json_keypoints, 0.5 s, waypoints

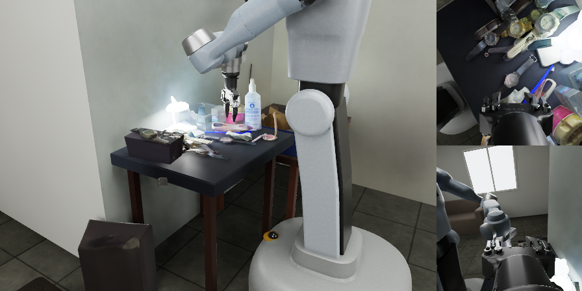R 430 -213 405, 0 95 -31, 99 -4 -13, 55. L 377 -106 103, -1 0 -100, 82 -57 0, 59. Camera -276 1160 592, 45 -80 -40, -87 -49 0
{"right": {"points": [429.7, -326.9, 441.8, 392.2, -211.3, 409.5, 467.0, -214.4, 399.6]}, "left": {"points": [377.7, -105.9, 223.4, 409.3, -128.5, 103.2, 344.7, -83.4, 103.6]}}

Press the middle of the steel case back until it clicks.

{"done": true}
